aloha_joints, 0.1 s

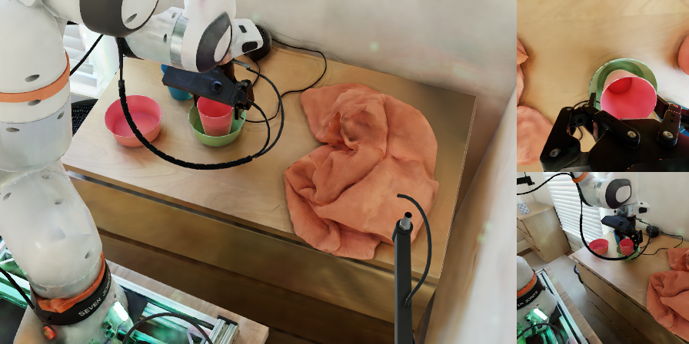R joints -30 11 26 -144 -11 155 4, 470 -17 65, 1 0 -100, -3 100 0, 88. Camera -303 -469 1059, 54 25 -80, 42 -91 0
[-0.520, 0.195, 0.455, -2.508, -0.193, 2.713, 0.062, 1.00]

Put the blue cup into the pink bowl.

[-0.529, 0.169, 0.469, -2.507, -0.161, 2.690, 0.030, 1.00]
